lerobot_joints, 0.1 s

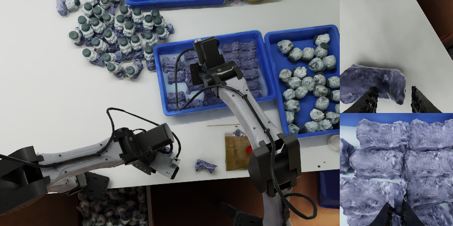R joints 37 133 112 -44 5 11, 448 12 65, 38 18 -91, 42 -91 0, 11. L joints -52 83 40 -33 16 49, 126 73 38, -8 -35 -93, -97 23 0, 34. Camera 97 30 952, 20 5 -98, 26 -97 0
{"right_j1.pos": 37.2, "right_j2.pos": 133.3, "right_j3.pos": 111.6, "right_j4.pos": -43.6, "right_j5.pos": 4.8, "right_j6.pos": 10.6, "right_grip.pos": 12, "left_j1.pos": -51.7, "left_j2.pos": 82.9, "left_j3.pos": 40.3, "left_j4.pos": -33.2, "left_j5.pos": 15.9, "left_j6.pos": 49.1, "left_grip.pos": 37}

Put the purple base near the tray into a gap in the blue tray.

{"right_j1.pos": 37.0, "right_j2.pos": 133.6, "right_j3.pos": 112.1, "right_j4.pos": -44.2, "right_j5.pos": 4.1, "right_j6.pos": 10.7, "right_grip.pos": 0, "left_j1.pos": -52.7, "left_j2.pos": 82.8, "left_j3.pos": 39.7, "left_j4.pos": -32.6, "left_j5.pos": 14.4, "left_j6.pos": 47.5, "left_grip.pos": 37}
